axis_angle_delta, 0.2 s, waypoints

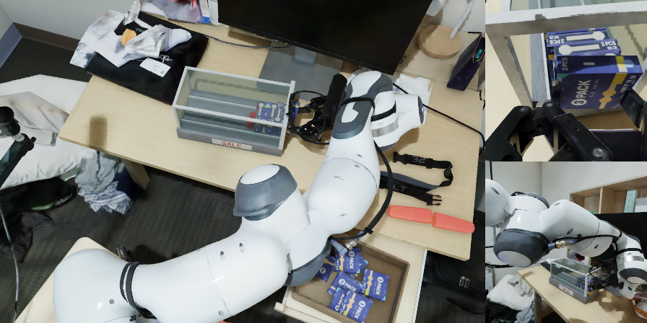R 676 -105 96, -6 82 -58, 100 6 -1, 64. Camera 49 -212 1122, 39 17 -90, 40 -92 0

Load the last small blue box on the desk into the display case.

position: -0.6 3.0 -0.3; rotation: 0.26 -0.06 0.96 5.6; gripper: 6.3
